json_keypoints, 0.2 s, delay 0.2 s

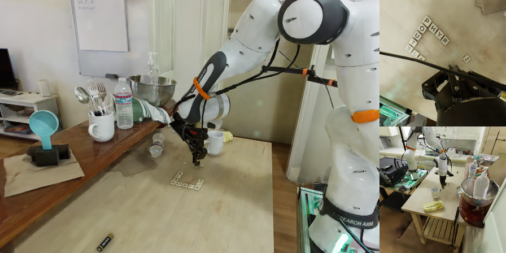R 498 -148 28, 0 -1 -100, 73 -68 1, 17. Camera 209 639 517, 36 -86 -37, -92 -40 4
{"arm": {"points": [497.6, -147.1, 147.7, 484.5, -135.3, 27.6, 511.7, -160.8, 27.9]}}

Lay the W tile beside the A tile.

{"arm": {"points": [451.9, -93.4, 155.1, 439.1, -91.3, 35.1, 465.4, -96.5, 35.2]}}
